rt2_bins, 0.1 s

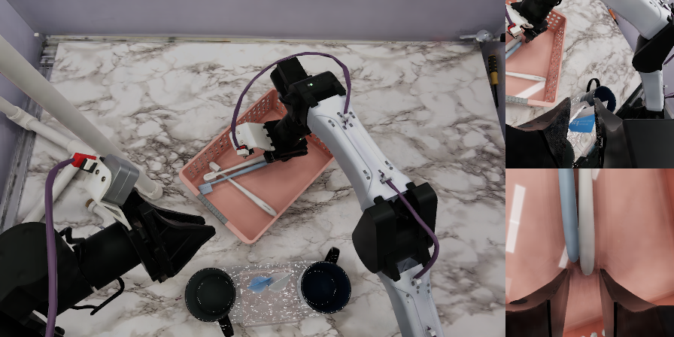R 456 -53 20, -12 41 -91, 92 39 5, 31. L 237 76 286, 60 -76 -26, -53 -62 57, 24. Camera 148 0 756, 34 1 -94, 2 -100 0

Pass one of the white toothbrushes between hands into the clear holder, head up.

0 129 128 128 128 128 128 163 128 128 128 128 128 128 184
